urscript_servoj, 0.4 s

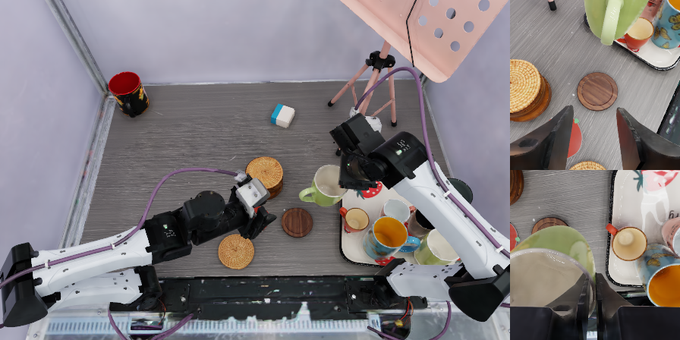R joints 36 70 80 -76 18 39, 211 -190 231, 50 -2 -87, -10 -99 -3, 6. L joints -66 56 38 0 -7 -2, 154 -2 211, 48 -82 -30, -86 -51 0, 42. Camera -172 10 951, 50 2 -86, -1 -100 -2
servoj([0.6250, 1.2279, 1.3996, -1.3243, 0.3215, 0.6815]) # right
rq_move(237) # right
servoj([-1.1593, 0.9710, 0.6691, -0.0084, -0.1209, -0.0327]) # left
rq_move(131) # left

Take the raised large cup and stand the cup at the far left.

servoj([0.7162, 1.3804, 1.3857, -1.2116, 0.2559, 0.5871]) # right
rq_move(255) # right
servoj([-1.1593, 0.9710, 0.6690, -0.0101, -0.1209, -0.0327]) # left
rq_move(130) # left
